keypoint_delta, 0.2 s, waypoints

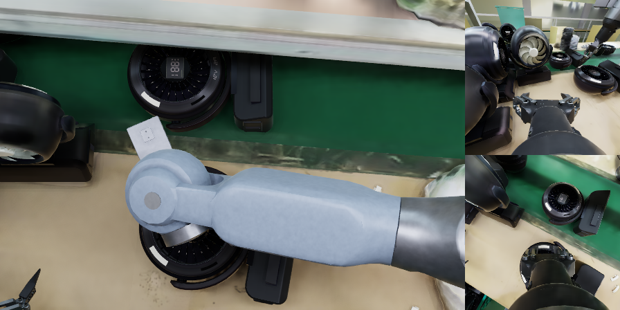R -95 880 139, -8 98 18, 91 0 41, 50. L -364 886 14, 26 60 76, 95 -1 -32, 103. Camera 993, 0 98 21, 100 0 0

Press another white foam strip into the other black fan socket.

R541484502494500499502501503
